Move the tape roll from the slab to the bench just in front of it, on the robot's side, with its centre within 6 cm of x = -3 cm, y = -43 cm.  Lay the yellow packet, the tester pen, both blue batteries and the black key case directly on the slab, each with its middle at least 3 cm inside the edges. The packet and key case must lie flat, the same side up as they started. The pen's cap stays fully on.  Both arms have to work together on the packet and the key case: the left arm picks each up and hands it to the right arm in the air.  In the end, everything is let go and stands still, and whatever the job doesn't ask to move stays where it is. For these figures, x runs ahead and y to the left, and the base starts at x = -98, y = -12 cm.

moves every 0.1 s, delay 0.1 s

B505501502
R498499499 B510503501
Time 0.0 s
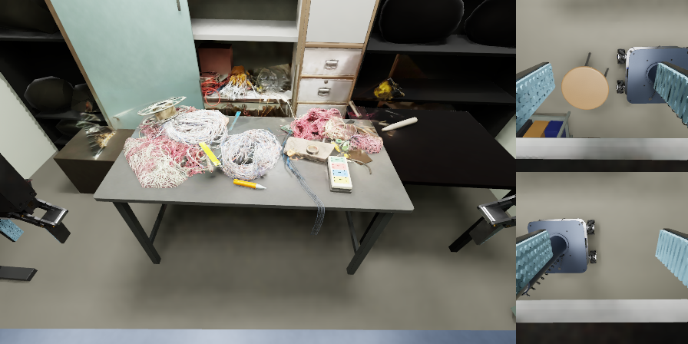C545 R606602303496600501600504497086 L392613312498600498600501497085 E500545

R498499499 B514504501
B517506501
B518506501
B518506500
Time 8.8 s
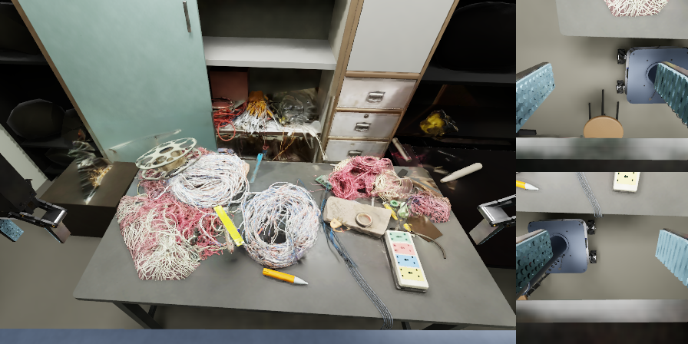C544 R609598303496600501600504497086 L395610311498600498600501497085 E500545

B518506500
B518506500
B518506500
B519506500
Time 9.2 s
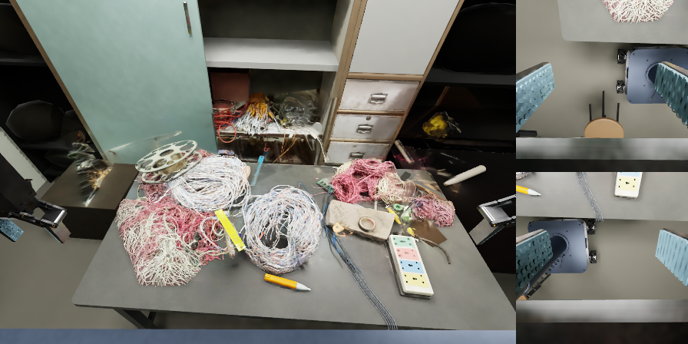C546 R603599308496600501600504499086 L389610314498600498600501498085 E500545

B519506501
B519506501
B518506500
B518507500
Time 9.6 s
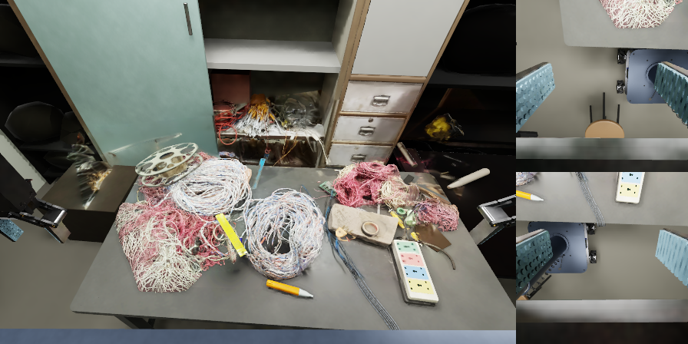C544 R605599308496600501600504499086 L391611313498600498600501499085 E500545

B518507500
B518507501
B519506501
B519506500
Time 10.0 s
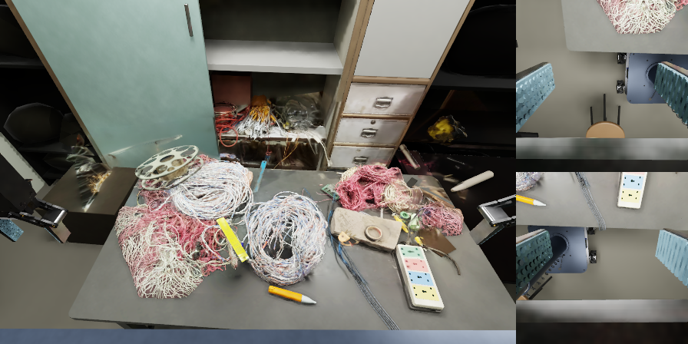C545 R606599310496600501600504497086 L392610318498600498600501497085 E500545

B519506500
B518506500
B518506500
B518506501
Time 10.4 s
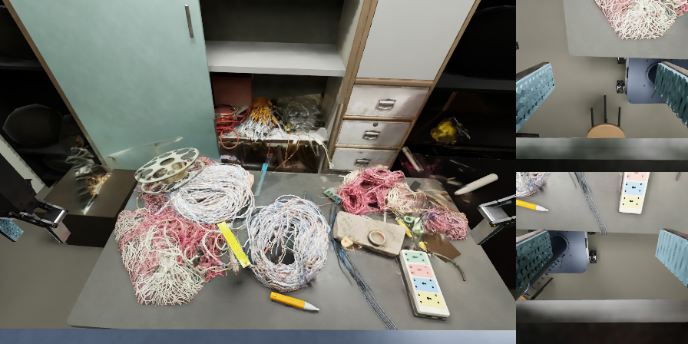C545 R608603305496600501600504498086 L394615313498600498600501497085 E500545

B518506501
B518506500
B518506500
B518506501
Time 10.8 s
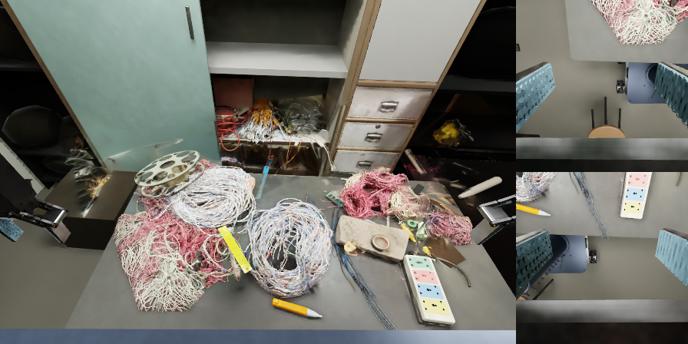C544 R607601307496600501600504498086 L394612314498600498600501497085 E500545

B519507501
B519507500
B519507500
B519506500
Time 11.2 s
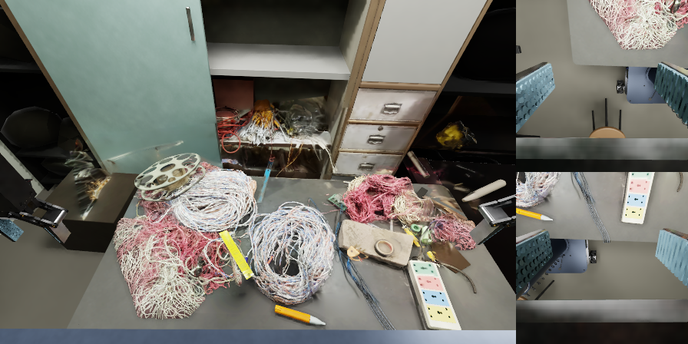C545 R608601307496600501600504498086 L394612314498600498600501498085 E500545

B518506501
B518506501
B518506500
B518506500
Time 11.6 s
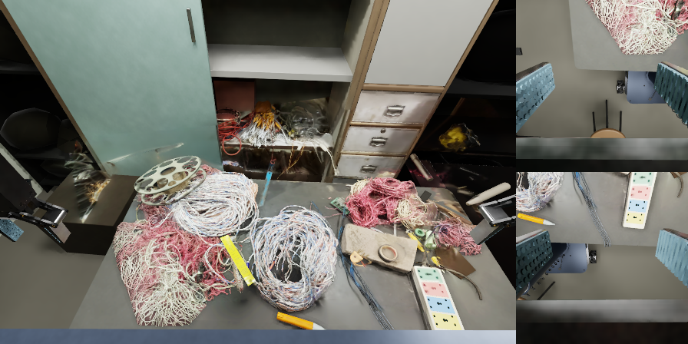C544 R608600307496600501600504497086 L395611316498600498600501497085 E500545

B518506500
B518506501
B518506501
B519506500
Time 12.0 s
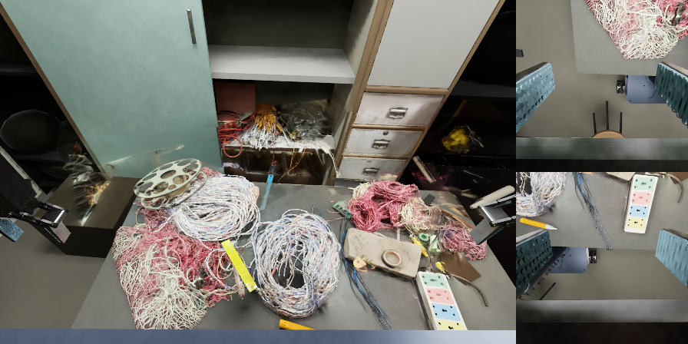C545 R610598307496600501600504498086 L396609313498600498600501498085 E500545

B519506500
B519507501
B518507500
B518507500
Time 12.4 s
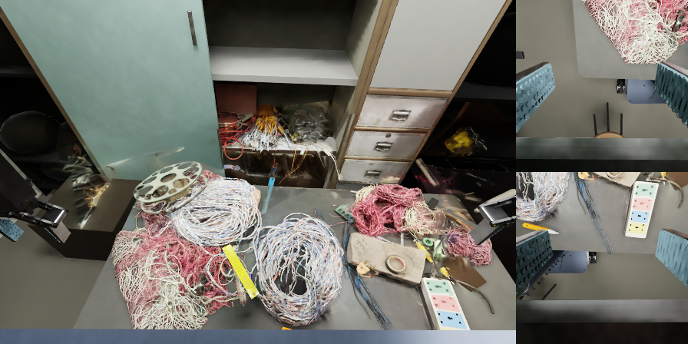C545 R605601305496600501600504497086 L392612314498600498600501497085 E500545

B518506501
B518506501
B518506500
B518506500
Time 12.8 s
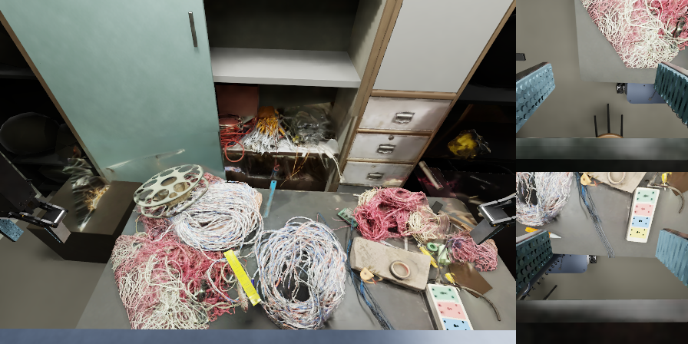C545 R607603307496600501600504498086 L393615314498600498600501498085 E500545

B514505500
B509503500
B505502500
hold
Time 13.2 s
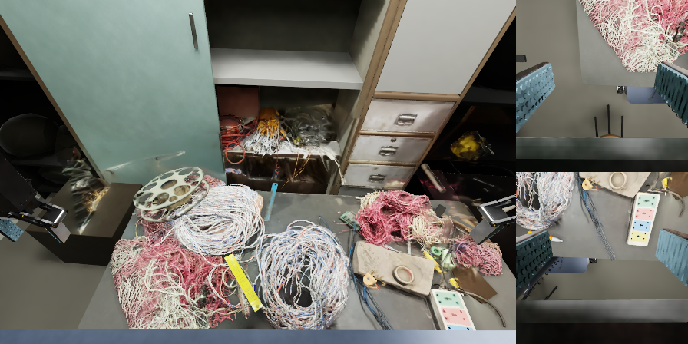C545 R606598302496600501600504498086 L392609308498600498600501498085 E500545

hold
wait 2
R500503503
R499510511499502501500
R498521522498505502500
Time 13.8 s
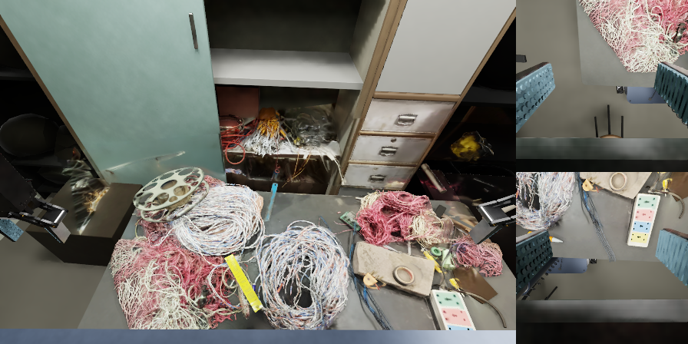C545 R605599302496600501600504498086 L392609308498600498600501498085 E500545

R499533531498507503500
R500545536497509503500
R503558538496510502500
R506570535496510501500
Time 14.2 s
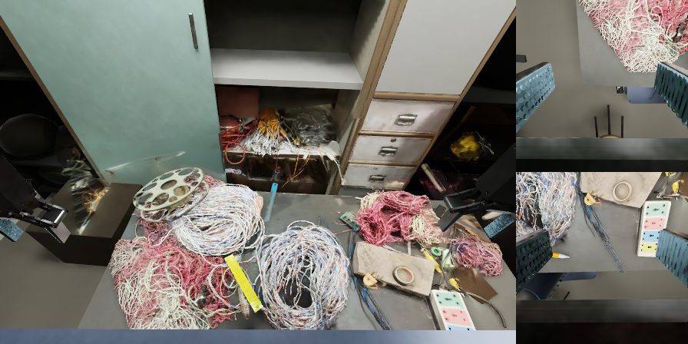C545 R605615317492600499599508486086 L392609308498600498600501498085 E500545

R509580530496511500500
R512587523496510499500
R514588514496508498500
R514586504496507497500
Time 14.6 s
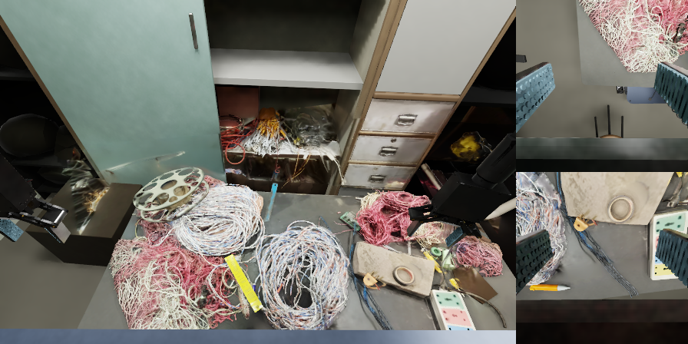C545 R617652336492600495595506470086 L399613316498600498600501497085 E500545

R514579496497506497500
R512567492497505498500
R511551491498503498500
R506529493
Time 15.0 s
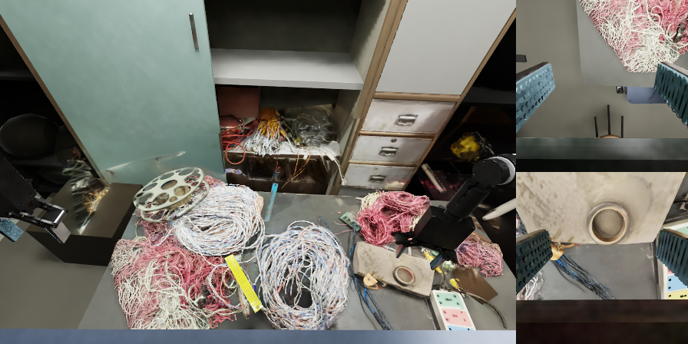C545 R623683336495600492593501462086 L399613316498600498600501497085 E500545

R502511496
R500502499
hold
hold
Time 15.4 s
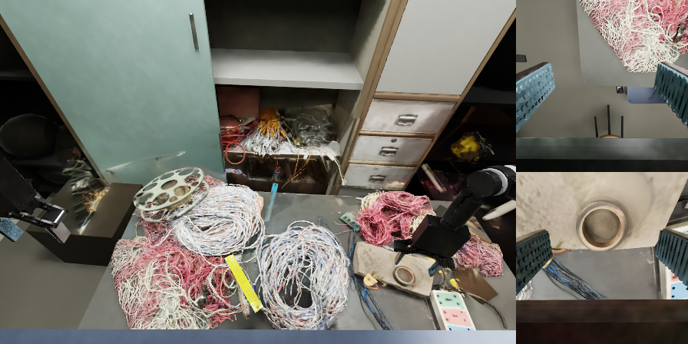C545 R624688334496600491592500462086 L399613316499600498600501498085 E500545

hold
L500501502
L501504508500498501500
L503508516500495503500
L506513523501493504500
L509519529501492505500
L514524534501491506500
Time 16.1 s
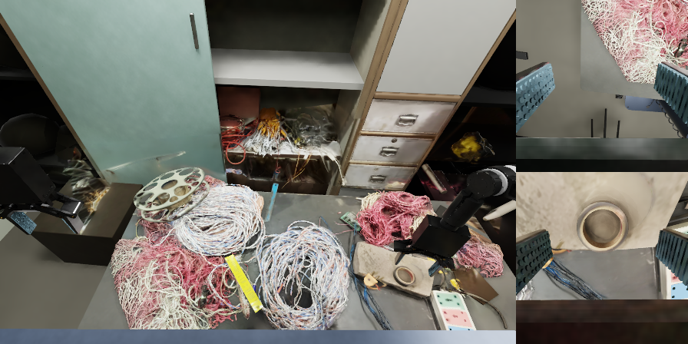C545 R624688334496600491592500462086 L400617324494600499600506507085 E500545

L520529536502491506500
L527536538503491506500
L535542537504491505500
L543546535504491504500
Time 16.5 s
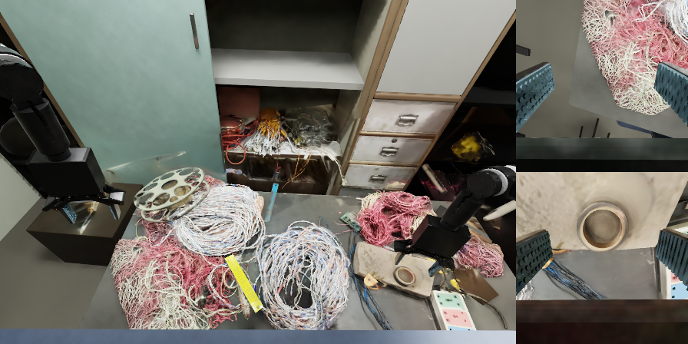C545 R624688334496600491592500462086 L410631340486599502596513523085 E500545

L551550529504492503500
L559553522505493502500
L564554514505493501500
L569554506505493499500
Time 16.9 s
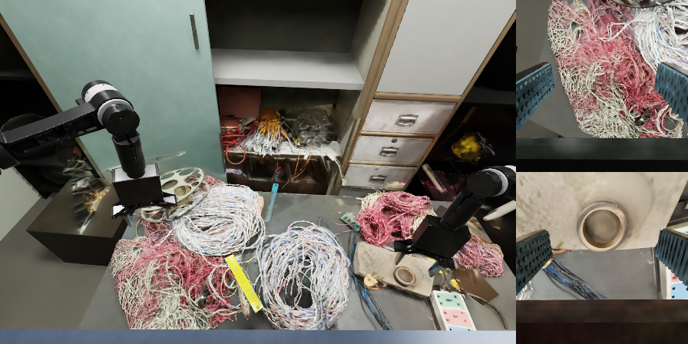C545 R624688334496600491592500462086 L436655353481598507591514540085 E500545

L572551498505494498500
L572547491504495497500
L571542485503496496500
L566534481503496495500
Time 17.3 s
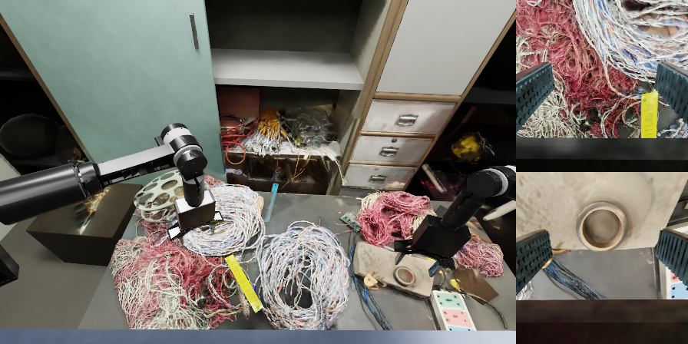C545 R624688334496600491592500462086 L462674352484598512587508548085 E500545

L556528481503496495500
L546521482502498496500
L534514486501499497500
L519508491
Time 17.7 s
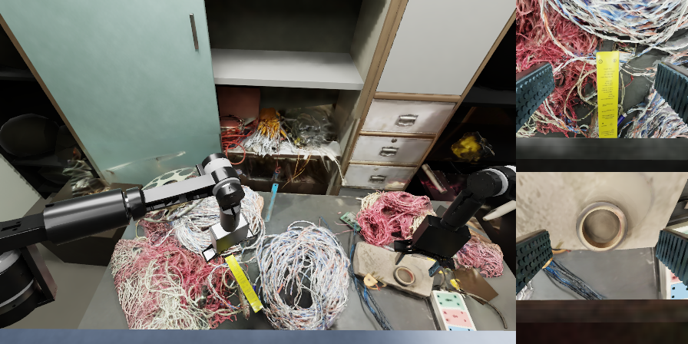C545 R624688334496600491592500462086 L486685344491598515585500553085 E500545

L508503496
hold
hold
hold
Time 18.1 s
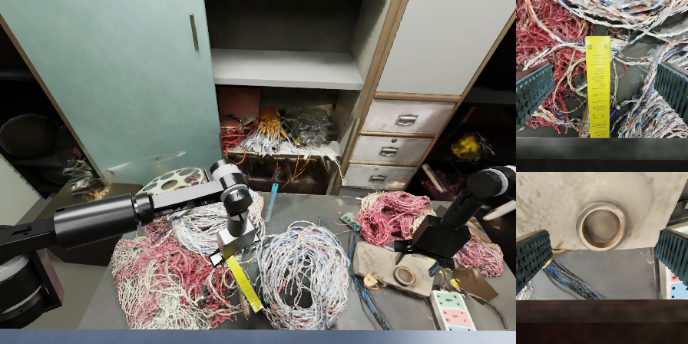C545 R624688334496600491592500462086 L488686343491598515585500553085 E500545

hold
R499505499 L499505498500499500491
R499510499 L499510495500500500491
R499511499499499500500 L499512495500501500483
R499511498 L500512495500500500483
R499511499500499500500 L500512495500500500483
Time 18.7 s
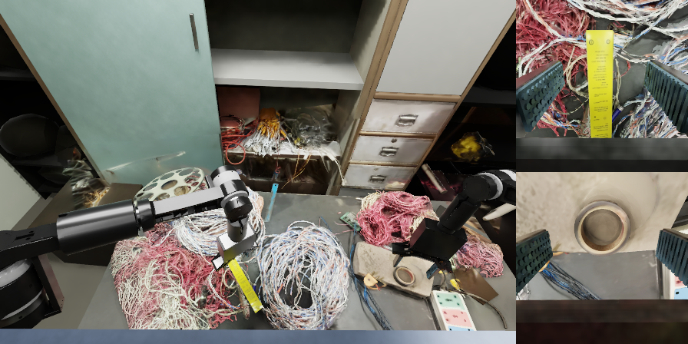C545 R623692334496599491593500462086 L488690341491598515585500553067 E500545

R499512499 L499512497500500500488
R499512499 L499513498500500500495
R500511499 L500513499
R500510500 L500512500
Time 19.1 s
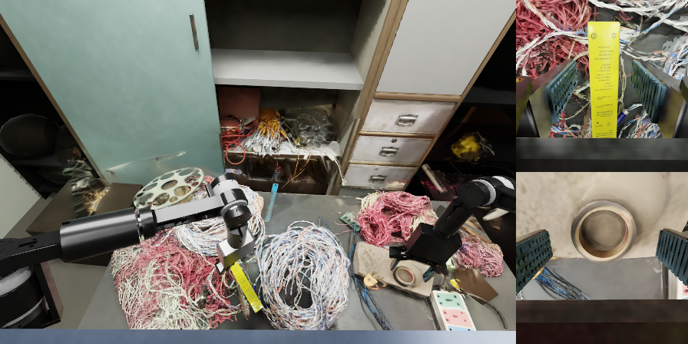C545 R623697333496600491593500463086 L487695340491598515584500554050 E500545

R500509500 L500512500
R500506500 L500509499
R500504500 L500505499
R500504500 L501504500
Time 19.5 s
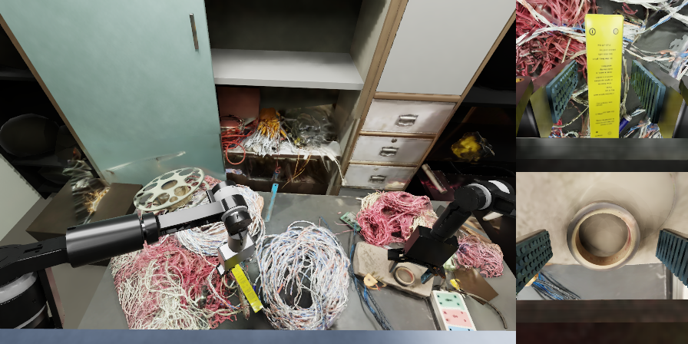C545 R623700334496599491593500463086 L487700340491598515584500554050 E500545

R500504500 L500504500
R500502499500500500491 L500503500500500500491
R500501499500500500491 L500501500500500500491
R500500500500500500483 L500500500500500500483
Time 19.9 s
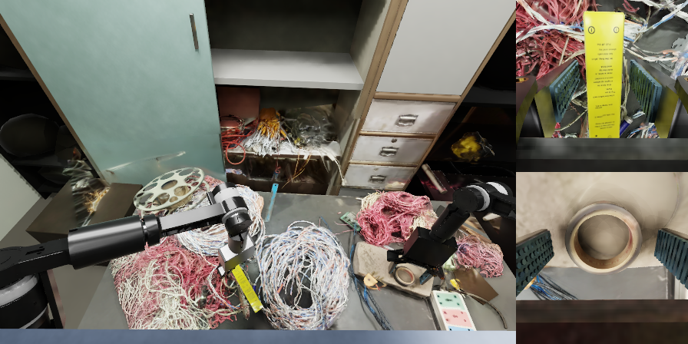C545 R623702333496599491593500463076 L487701340491598515584500554039 E500545

R500500500500500500483 L500500500500500500483
R500500500500500500483 L500500500500500500483
R500500500500500500483 L500500500500500500484
R500500500500500500483 L500500500500500500491
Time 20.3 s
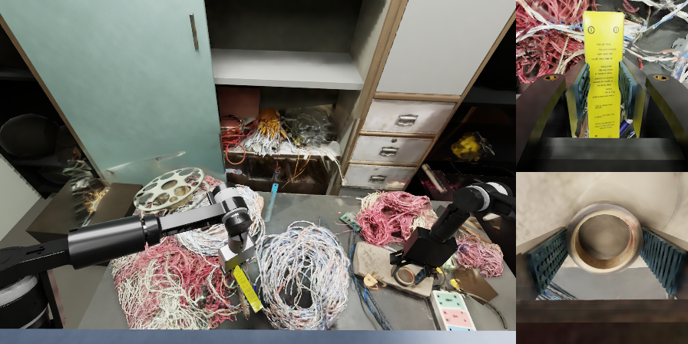C545 R623702333496599491593500463060 L487701340491598515584500554025 E500545

R500500500500500500491 L500500500500500500491
R500500500500500500491 L500500500500500500491
R500496500500500500491 L500495500
R500493500 L500490500
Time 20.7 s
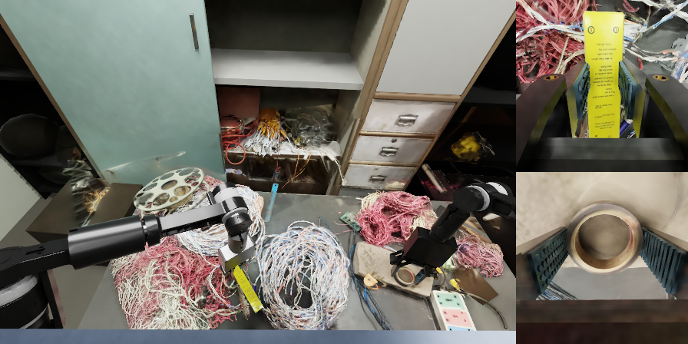C545 R623701333496599491593500463060 L487701340491598515584500554025 E500545

R500492501 L499489500
R500491501 L500488500
R500491500 L500488500
R500492500 L500489500
